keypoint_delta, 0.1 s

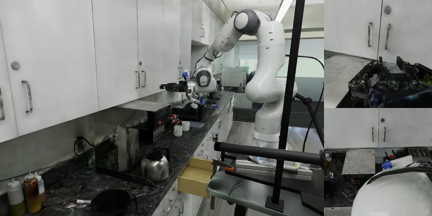R -1 165 1401, -99 3 17, 16 -8 98, 45. Camera 699, 0 22 98, 100 0 0

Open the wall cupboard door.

R445472508500489512502498503
